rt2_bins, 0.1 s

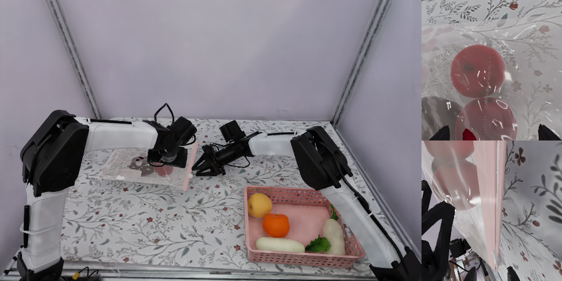R 380 72 53, -23 88 -41, -6 -43 -90, 26. L 412 179 83, 58 22 -79, 2 -97 -26, 80. Camera -181 6 668, 76 2 -64, 2 -100 -1

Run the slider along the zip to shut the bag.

0 128 128 128 128 128 128 183 128 128 128 128 127 128 26
